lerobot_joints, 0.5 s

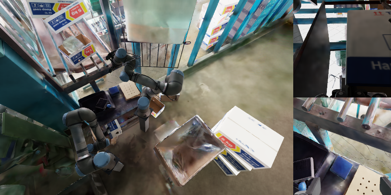R joints -73 -54 -111 -77 83 15, 376 -364 1045, 49 1 -87, 0 -100 -1, 88. L joints 54 -18 142 -123 137 -89, 261 42 494, 11 -99 -3, 1 3 -100, 7. Camera -371 214 2070, 27 -41 -87, -84 -54 0
{"right_j1.pos": -72.8, "right_j2.pos": -54.1, "right_j3.pos": -111.4, "right_j4.pos": -77.1, "right_j5.pos": 83.1, "right_j6.pos": 15.1, "right_grip.pos": 100, "left_j1.pos": 54.5, "left_j2.pos": -18.0, "left_j3.pos": 141.8, "left_j4.pos": -123.0, "left_j5.pos": 136.7, "left_j6.pos": -88.7, "left_grip.pos": 8}

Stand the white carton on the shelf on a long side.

{"right_j1.pos": -72.8, "right_j2.pos": -54.1, "right_j3.pos": -111.4, "right_j4.pos": -77.1, "right_j5.pos": 83.1, "right_j6.pos": 15.1, "right_grip.pos": 100, "left_j1.pos": 56.3, "left_j2.pos": -15.7, "left_j3.pos": 140.5, "left_j4.pos": -126.7, "left_j5.pos": 138.5, "left_j6.pos": -91.9, "left_grip.pos": 7}
